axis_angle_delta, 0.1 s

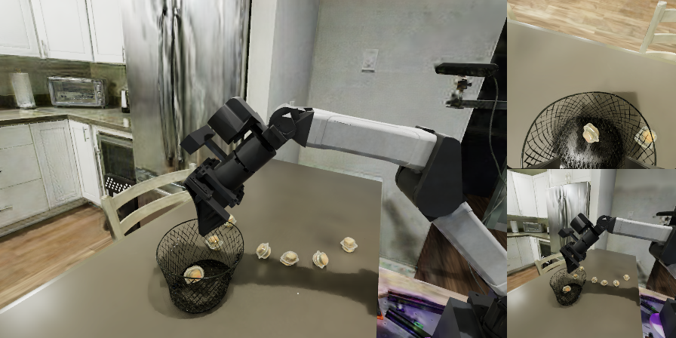R 558 182 164, 64 21 -74, 32 -95 1, 74. Camera 295 545 444, 41 -84 -35, -89 -46 7

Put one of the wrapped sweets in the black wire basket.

done
